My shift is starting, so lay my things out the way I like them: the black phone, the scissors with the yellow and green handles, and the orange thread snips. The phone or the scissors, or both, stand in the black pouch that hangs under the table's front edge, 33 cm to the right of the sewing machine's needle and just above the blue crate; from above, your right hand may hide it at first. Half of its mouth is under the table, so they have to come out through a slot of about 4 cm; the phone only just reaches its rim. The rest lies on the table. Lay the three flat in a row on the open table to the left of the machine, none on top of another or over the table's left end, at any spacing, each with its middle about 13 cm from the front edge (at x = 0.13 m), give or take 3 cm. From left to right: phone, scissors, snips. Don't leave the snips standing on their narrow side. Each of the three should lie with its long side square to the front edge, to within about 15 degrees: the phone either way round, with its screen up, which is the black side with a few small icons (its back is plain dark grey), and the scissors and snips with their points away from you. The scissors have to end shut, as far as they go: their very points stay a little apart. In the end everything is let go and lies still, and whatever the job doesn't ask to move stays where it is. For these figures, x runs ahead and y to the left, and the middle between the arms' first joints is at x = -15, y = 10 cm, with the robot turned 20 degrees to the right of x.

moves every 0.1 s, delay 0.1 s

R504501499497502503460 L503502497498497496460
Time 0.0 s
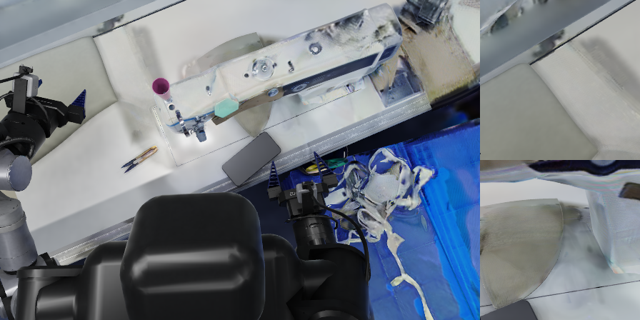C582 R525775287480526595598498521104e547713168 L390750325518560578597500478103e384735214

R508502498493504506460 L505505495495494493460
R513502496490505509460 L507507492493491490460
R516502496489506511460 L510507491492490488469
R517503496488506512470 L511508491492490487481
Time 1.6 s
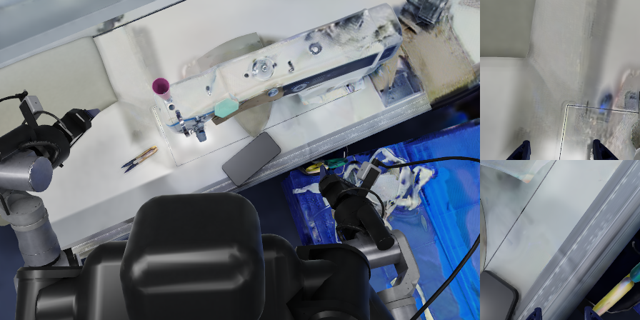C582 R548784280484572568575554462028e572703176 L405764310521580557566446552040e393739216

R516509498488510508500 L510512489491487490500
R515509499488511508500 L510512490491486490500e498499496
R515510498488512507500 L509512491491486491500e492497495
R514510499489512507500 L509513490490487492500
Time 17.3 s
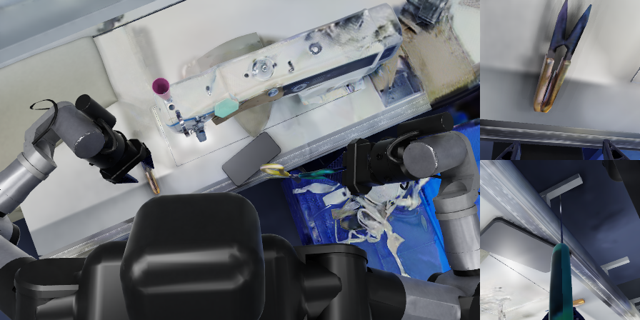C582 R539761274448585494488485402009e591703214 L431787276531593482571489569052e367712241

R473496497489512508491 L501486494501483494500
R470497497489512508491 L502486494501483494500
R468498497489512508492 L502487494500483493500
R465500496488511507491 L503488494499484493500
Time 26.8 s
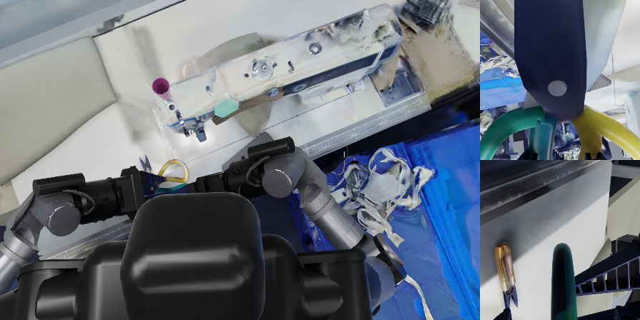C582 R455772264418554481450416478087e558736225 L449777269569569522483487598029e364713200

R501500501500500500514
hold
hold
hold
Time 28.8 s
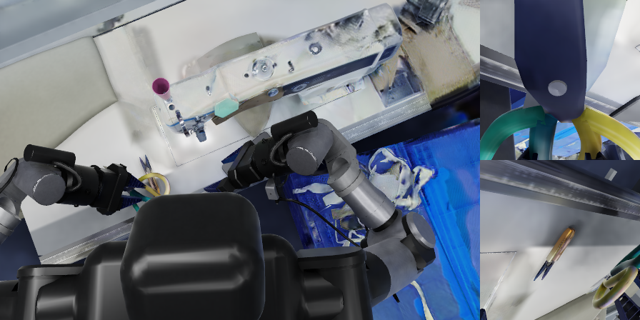C582 R478772275435574481463448423096e571727238 L431785264554584494538482591029e358707216

R516506508512486497500 L483510496503518509490
R516507507511486496500 L483510495502517509490
R515507507511486496500 L483510495502517509490
R515508507511486496500 L482511496503517509490
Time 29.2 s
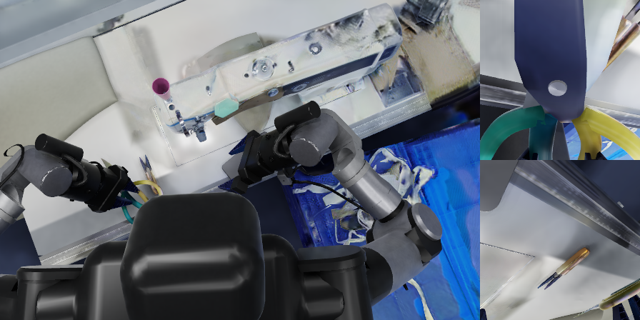C582 R484775278442580482479464409096e573723242 L424789261540590485562485577029e358707222

R515509508510485495500 L483510496503518509490
R515510507510485495500 L483510495502518509490
R514510508510485496500 L484510495502517508490e505506509
R515511507509484496500 L484511495503517509490e505506506
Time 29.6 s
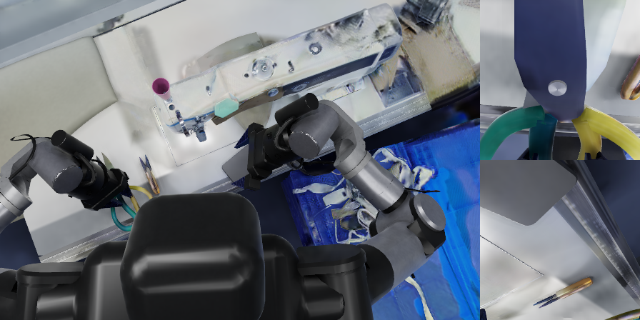C582 R490778281451585483498479402096e573721247 L417793259525595480581491558029e359708227

R515511507509484496500 L484511495503517509490
R515511507508485495500 L487515496502515507490
R514511507508485495500 L489520497501512506490
R514511507508484496500 L494522497500506503490
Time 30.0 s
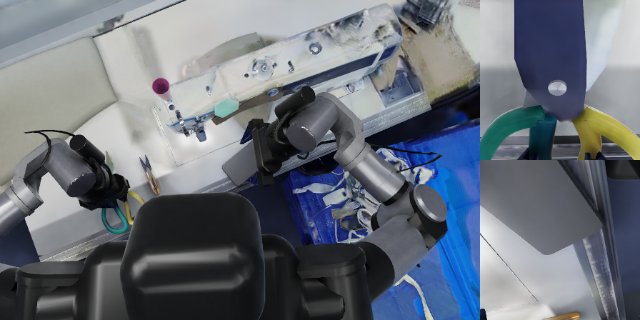C582 R496782285460590484520492402096e573719251 L412799258510597480592498539029e361711229

R515511506507483496500 L497521499
R515511507507483495500 L497513500
R514510507506484495500 L497505499
R508507504503491497500 L498501500
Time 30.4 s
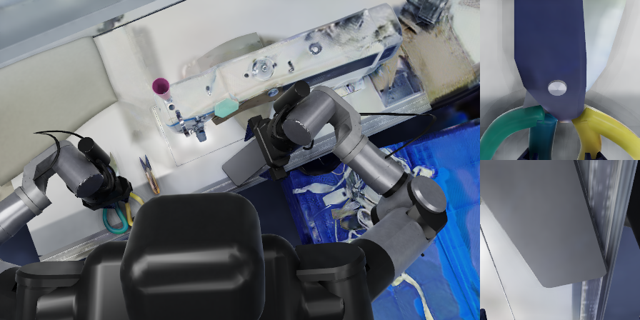C582 R502787288470594485544499410096e572717254 L412804257510597480593499537029e363713230

R507506503503493497500
R508506503504491497500
R507506503503491498500
R506505502502493498500
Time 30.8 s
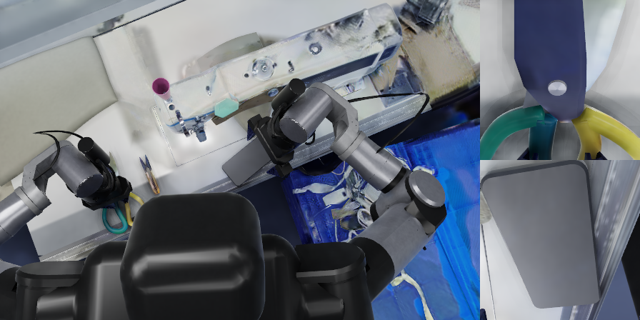C582 R505789289474596486554502416096e572716256 L411804257509597480593499538029e363713230

R504503501501496499500
R503503501501496499500
R504504502502496498500
R504504502502495498500
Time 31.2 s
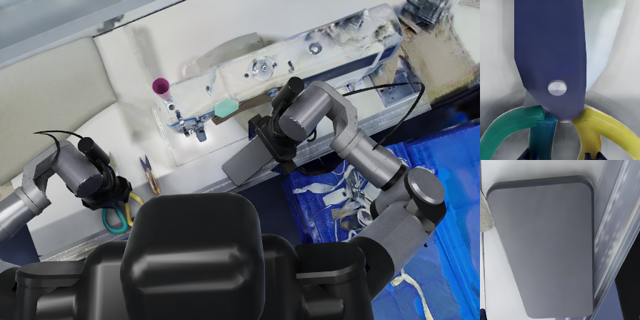C582 R506790290477596487559503419096e571716257 L411804257509597480593499538029e363713230

R504503501502494499500
R503502500501496499500
R502502500
hold
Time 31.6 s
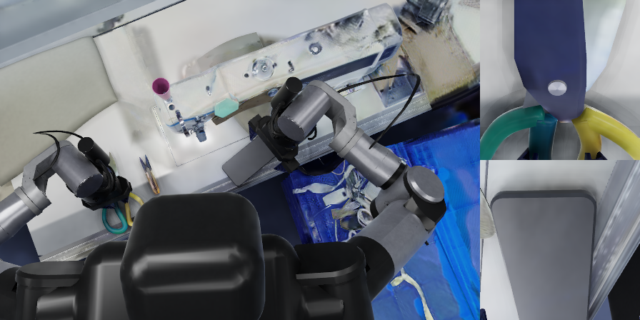C582 R508791291479597487563503422096e571715258 L411804257509597480593499538029e363713230

hold
hold
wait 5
R496510502 L500500500500500500521
R493521504 L500500500500500500521
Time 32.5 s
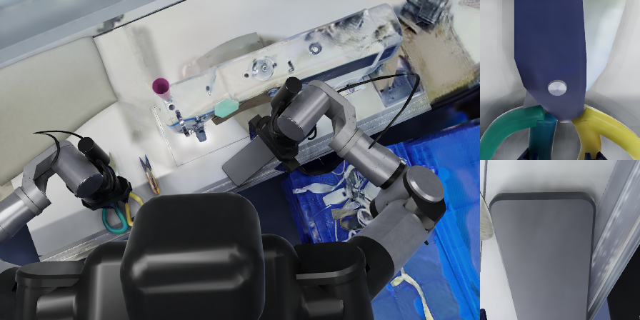C582 R507792291479597487563504423096e570716258 L411804257509597480593499538030e363713230

R492527503499499499500 L500500500500500500518
R494527503
R496516502
R500511501 L499492501
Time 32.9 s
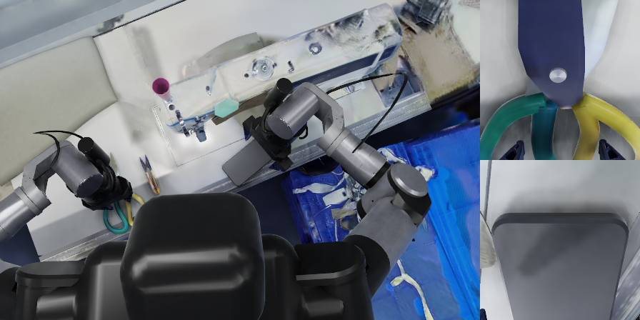C582 R504802292480597486564502423096e565720259 L411804257509597480593499538048e363713230

R500510501 L499485503
R499510499 L499484505
R500506498 L500490505
R500502499 L499492503
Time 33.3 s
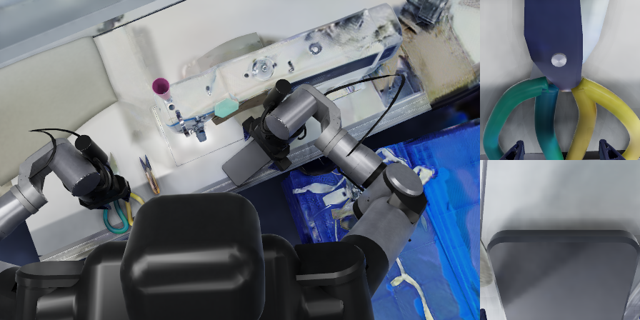C582 R504805292480597486564502423096e564721259 L411800258509597479593499537048e362711230

L499491503
L499491504
L500492504
L500493503
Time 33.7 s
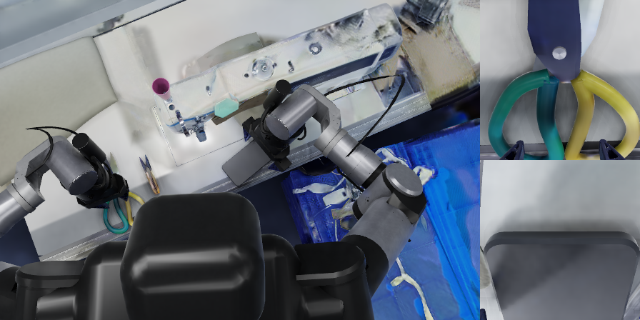C582 R504805292480597486564502423096e564721259 L411797258509597479593499537048e361710231

L499493503
L499493503
L499494503
L500496502
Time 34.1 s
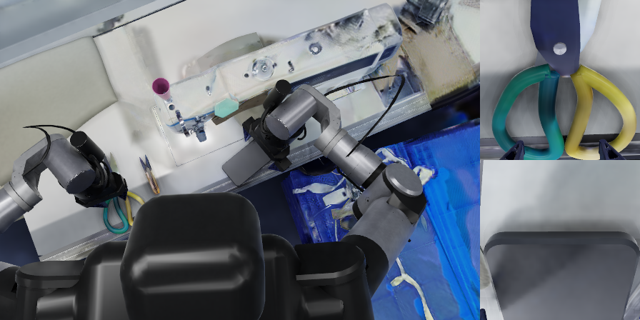C582 R504805292480597486564502423096e564721259 L410795259509597479593499537048e361709231

L500498502
L500499501
L500499501
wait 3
R500501500499500500460 L500499501500500500540
R500501500499500500460 L500500501500500500540
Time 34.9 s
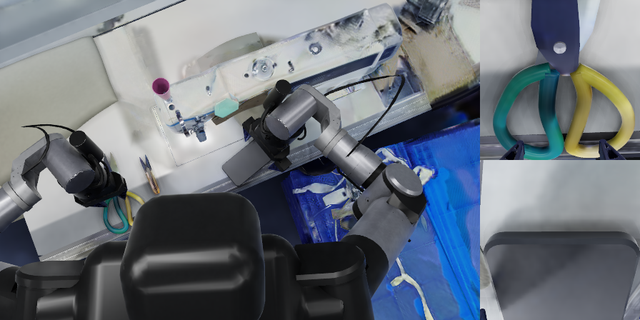C582 R504805292480597485564502423079e564721259 L410794259509597479593499537071e361708231

R500501501500500500460 L500500501500500500534
R500500501501500500460 L500500500500500500515
R500500501501500500460 L500500500500500500505
R501500501500500500460
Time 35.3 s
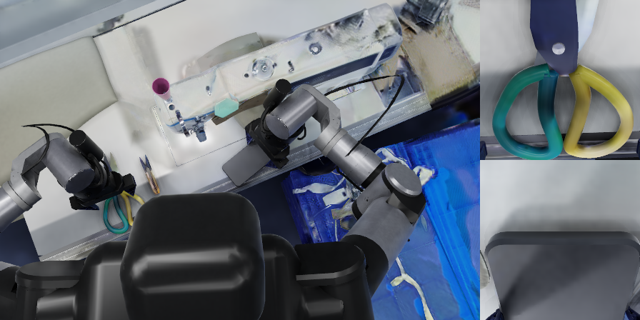C582 R504805292480597486564502423074e564720259 L410794259509597479593499538095e361708231

R503485498
R504471495
R502477497
R499478492497504502490
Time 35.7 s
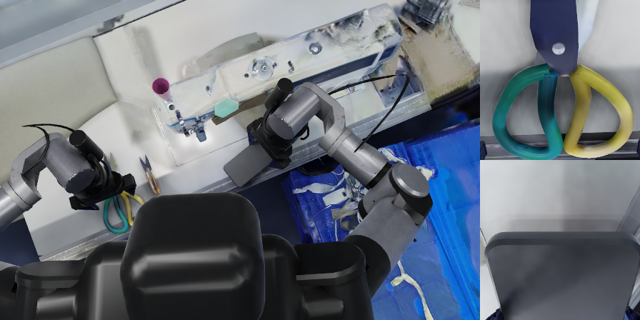C582 R505798291480597486564502423074e567718259 L410794259509597479593499538095e361708231

R498472485494509504490
R499478491496506504490
R494486493494508505490
R489486492491513506490
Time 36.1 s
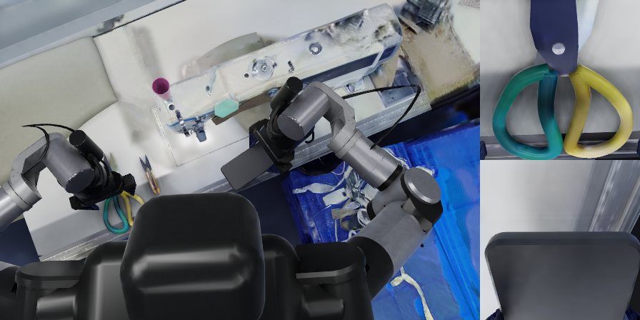C582 R504790286472594480554498416074e571717256 L410794259509597479593499538095e361708231

R488486493490515507490
R487486493490515508490
R486487493489515508490 L504496500503500496500
R486487493488515507490 L508492501505500491500
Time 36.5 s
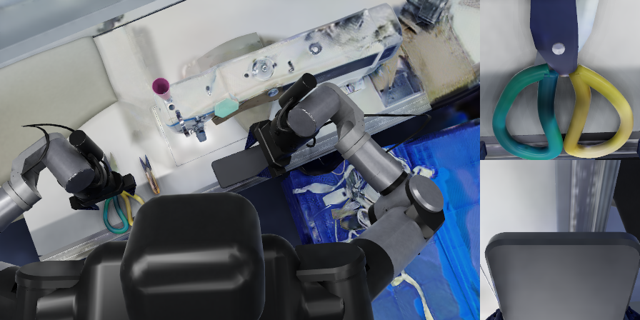C582 R498785283458587474536489407074e572718253 L411794260511598481593496538095e359707229

R486487493488515507490 L511488500507499486500
R486486493488514507490 L513487500508498483500
R486486493487513507490 L513486499508498482500
R486486493486513506490 L512485500508498482500
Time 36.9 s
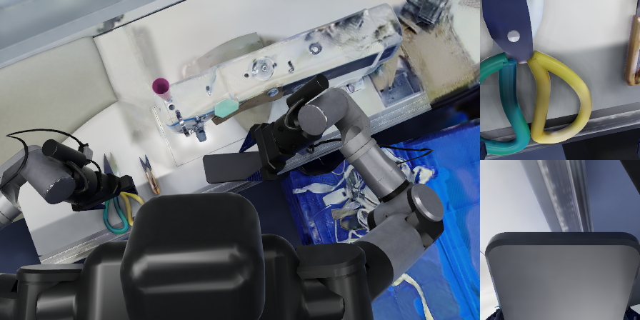C582 R493779280444577469518474405074e572721250 L417788260535594492588470537095e355700220

R486487493485512506490 L512485500508498483500
R486486493485512507490 L512486500508498483500
R486487493485512506490 L512486500508498483500
R486487493485511506490 L510487501508497483500
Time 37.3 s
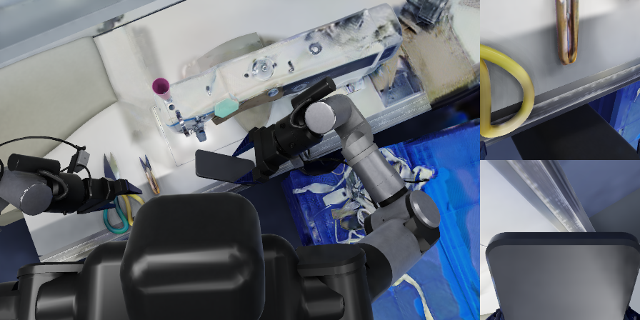C582 R487774277432565464504455411074e571723247 L423782261558582504576444532095e354696210

R484488492484510506490 L511487501508497483500e507510470
R485489492484510505490 L512487501508497483500e511517470
R484490492483510505490 L512486501508498482500
R484490492483509506490 L511486501508498482500
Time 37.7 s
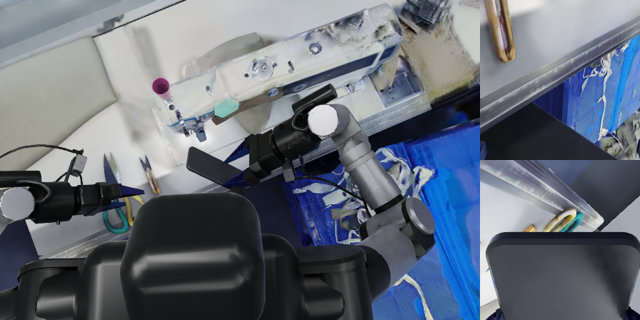C582 R481770274423550462495435424074e569726243 L429775261577563515558423525095e357700199

R484492491483508506490 L511486501507497482500
R484493491482508505490 L512486501507497482500
R483493491481507505490 L512486501508498483500
R483493490482506506490 L512486502508498483500
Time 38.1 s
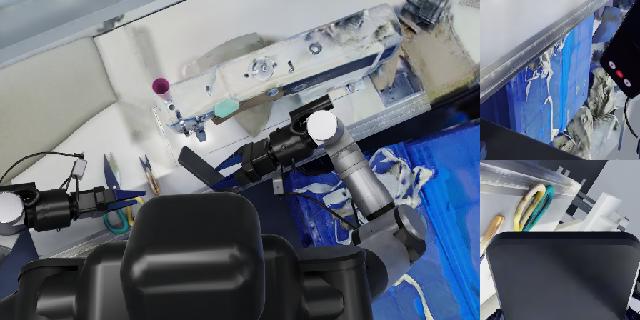C582 R474767271415534460493417444074e565730240 L434769262589538523536408515095e364710193

R483493490481505505490 L512486502508498482500
R483494490481504505490 L512486502508498482500
R483493490481503505490 L510488502506498485500
R484494490481503505490 L509491501505498488500
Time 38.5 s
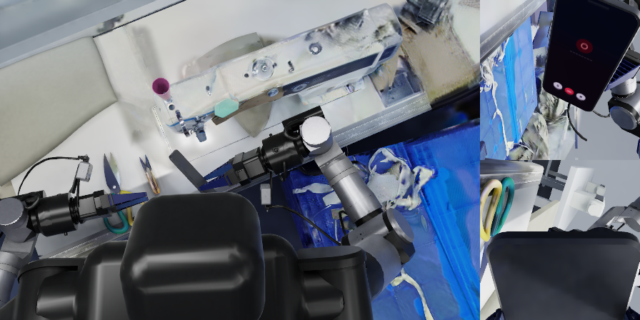C582 R467765267410518459495405469074e561733238 L439763262595513528512401505095e371718191

R490495493489501504490 L505495501503499493500
R492496494491501503490 L502499500
R491495495490501503490
R491496494490501503490
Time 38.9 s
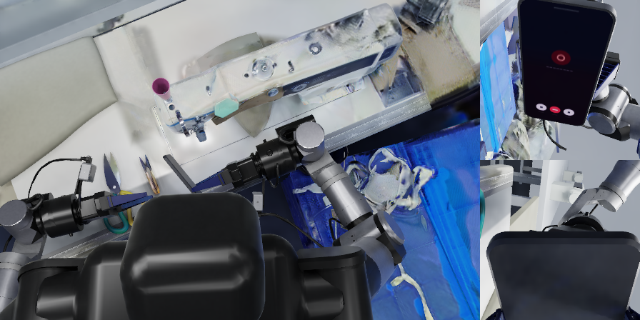C582 R463764265409506460499401487074e557735236 L440761263595507529506400503095e374721191

R493496495492501502490
R496497497495500502490
R496496498496500502490
R496496497495500502490
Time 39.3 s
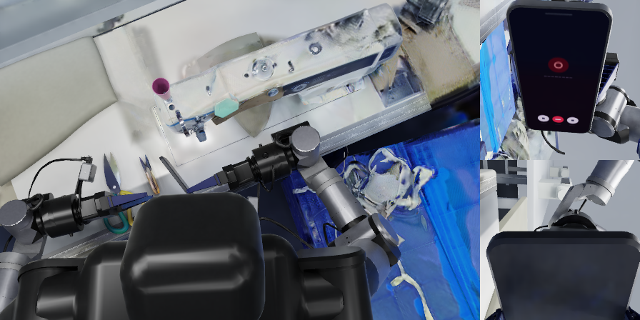C582 R461763264408502460501400494074e555736236 L440761263595506529506400502095e374721191

R495495496494500502490
R495496496494500502490
R496496497496500502490
R498498498
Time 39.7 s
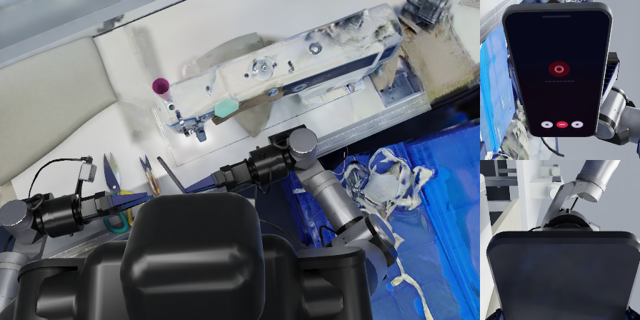C582 R459763263408497461502400501074e554737235 L440761263595506529506400502095e374721191

R499498499
R499497499
R500497499
R500497499
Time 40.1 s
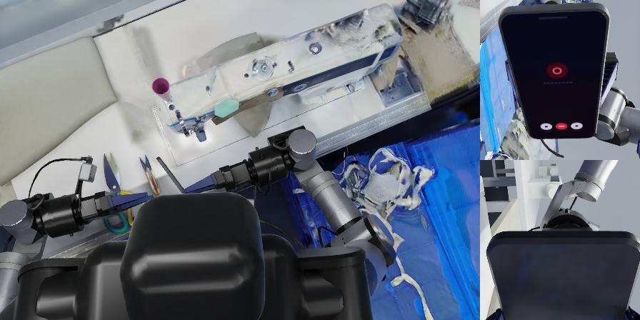C582 R459763263408497461503400502074e554737235 L440761263595506529506400502095e374721191

R500498499
hold
hold
hold
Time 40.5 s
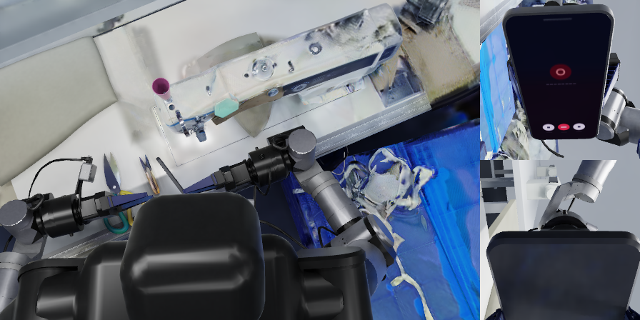C582 R459762262408496461503400502074e554737235 L440761263595506529506400502095e375722191

hold
L513501504
L525501507499500499500
L521500505
L516500504
L516501505499500499500
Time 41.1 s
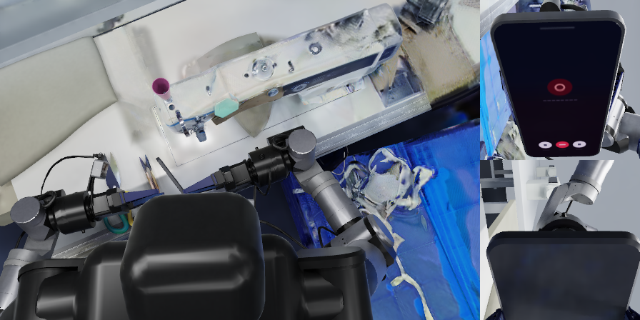C582 R459762262408496461503400502074e554737235 L448762265595506529505400504095e377724192

L518500505
L514501504
L509501502
L507501502
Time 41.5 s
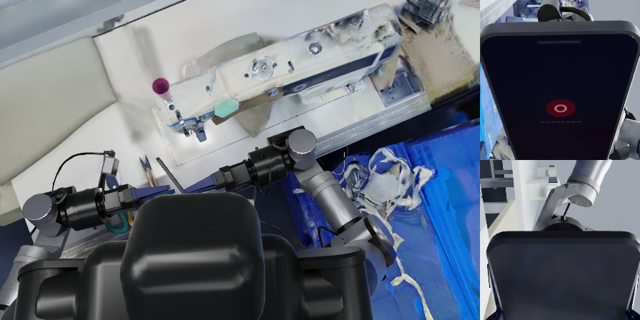C582 R459762262408496461503400502074e554737235 L454762267596504529503400504095e379726193

L507501502
L507500502
L506500502
L506500502
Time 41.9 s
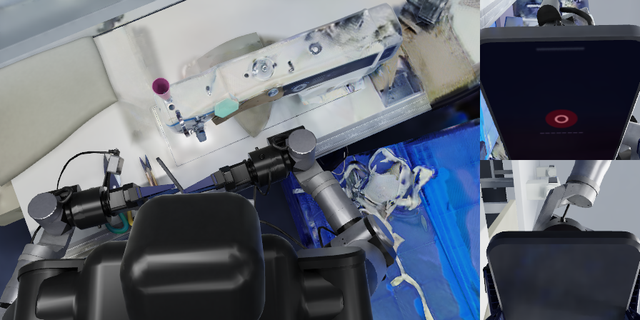C582 R459762262408496461503400502074e554737235 L456762267596504529503400504095e379727194

L506501501
L505501501
L503500501
hold
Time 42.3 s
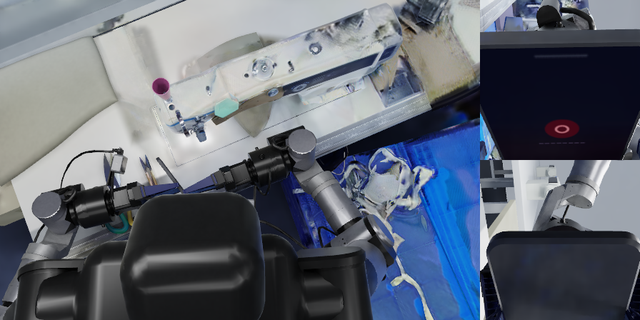C582 R459762262408496461503400502074e554737235 L458762268596504529503400504095e380727194

hold
hold
hold
L500501500500500500460
L500500500500500500460
